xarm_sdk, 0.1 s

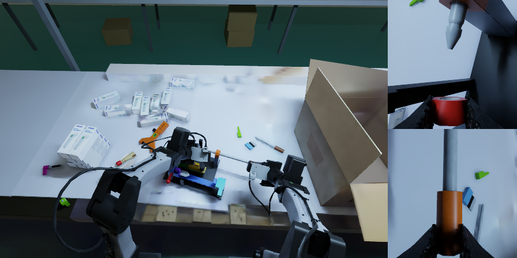R 360 -260 117, 73 30 -61, 68 -20 71, 20. L 431 -1 112, 54 -49 -68, -78 2 -63, 28. Camera -53 -8 872, 62 3 -78, 4 -100 -1
right.set_servo_cartesian([360.3, -259.8, 117.4, 130.8, -20.7, 95.5])
right.set_gripper_position(180)
left.set_servo_cartesian([431.4, -0.6, 112.4, -137.3, -21.5, -110.3])
left.set_gripper_position(250)

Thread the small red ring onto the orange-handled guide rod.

right.set_servo_cartesian([360.2, -259.6, 117.4, 130.7, -20.8, 95.6])
right.set_gripper_position(0)
left.set_servo_cartesian([430.9, -4.7, 107.6, -137.1, -22.0, -115.4])
left.set_gripper_position(0)
